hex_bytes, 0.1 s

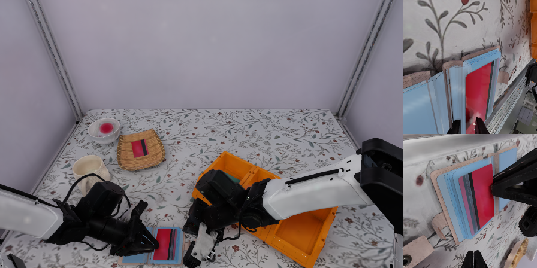R -48 617 345, -67 73 14, -71 -69 16, 0. L -137 646 312, 76 65 -1, 65 -76 0, 13. Camera 668, -1 65 76, 100 2 0

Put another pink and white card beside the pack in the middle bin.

800800800800800800FFF800800800800800800DAB
